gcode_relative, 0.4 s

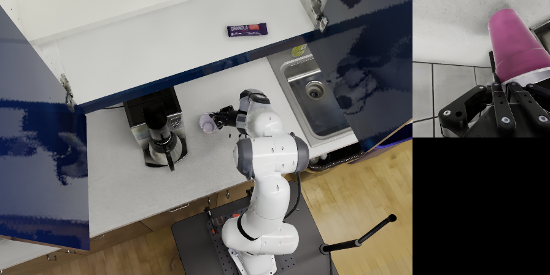R 580 -51 140, 60 56 -57, -61 78 12, 8. Camera -46 209 1693, 32 -12 -94, -34 -94 0

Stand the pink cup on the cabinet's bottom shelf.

G91 G1 X-0.2 Y0.0 Z-1.0 A0.1 B0.0 C0.0 S0.3
